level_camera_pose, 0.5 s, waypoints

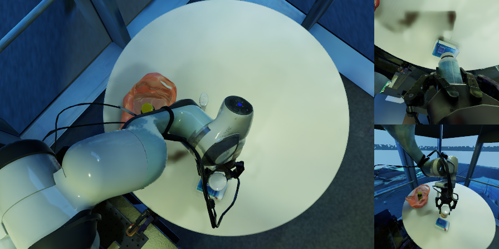R 94 1045 70, -8 89 -45, 100 5 -8, 56. Camera 1182, 0 97 23, 100 0 0
R524761267492589455600505492056

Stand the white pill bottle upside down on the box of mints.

R521765264491580440599501486015
